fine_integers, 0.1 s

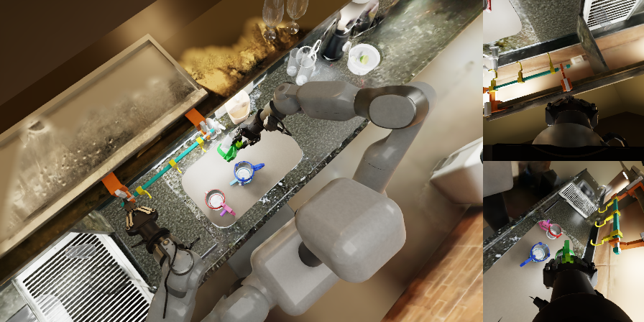R 439 -75 246, 14 61 -78, 72 47 50, 34. L 439 328 475, 94 16 -31, -6 95 29, 0. Camera 132 133 1272, 23 -18 -96, -62 -79 0
43872,-7516,24581,-11932,-25766,-9797,3380,43852,32791,47467,1396,18927,3254,0

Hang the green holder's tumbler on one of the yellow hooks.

44050,-6270,24730,-12992,-24800,-9897,0,43862,32777,47481,1394,18923,3245,0
